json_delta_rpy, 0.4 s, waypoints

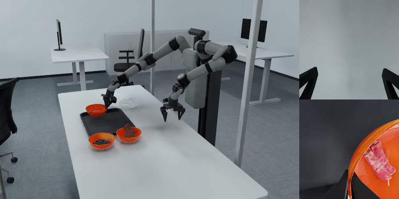R 613 -169 76, 30 3 -95, 95 8 30, 4. L 309 308 140, 2 0 -100, -100 1 -2, 89. Camera 967 1695 823, -33 -88 -34, -94 35 0

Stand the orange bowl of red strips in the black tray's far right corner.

{"right": {"position": {"x": 7.1, "y": -1.9, "z": -19.1}, "rotation": {"roll": 0.0, "pitch": 0.1, "yaw": -0.1}, "grip": 0.00}, "left": {"position": {"x": -0.1, "y": -0.2, "z": 0.0}, "rotation": {"roll": 0.0, "pitch": 0.1, "yaw": 0.0}}}
